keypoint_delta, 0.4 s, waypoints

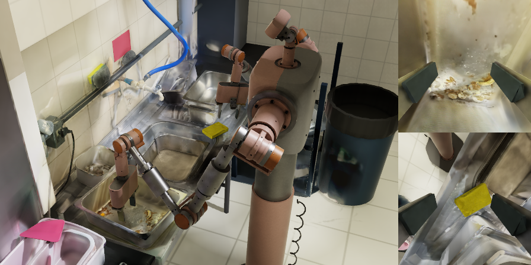R 134 1125 1783, -14 99 -8, -97 -16 -19, 78. L -264 1183 1219, 0 100 -1, 35 1 94, 78. Camera 1240, 0 56 83, 100 0 0

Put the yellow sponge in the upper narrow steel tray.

R447512498511496471510509546 L501501497500500501500500501
